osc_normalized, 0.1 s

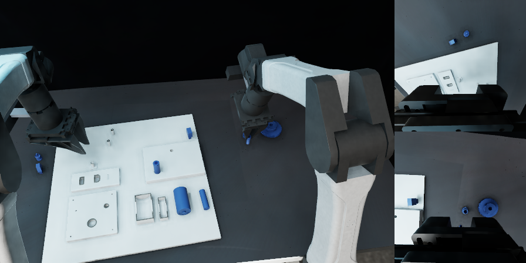R 404 -215 55, 32 3 -95, 7 -100 -1, 10. L 399 195 94, -2 -10 -100, 98 -21 0, 27. Camera -115 0 707, 64 -10 -76, -15 -99 0

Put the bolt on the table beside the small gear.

[-0.004, -0.005, -0.021, -0.001, 0.014, -0.001, 1.00, 0.000, 0.000, 0.000, 0.000, 0.000, 0.000, 0.28]
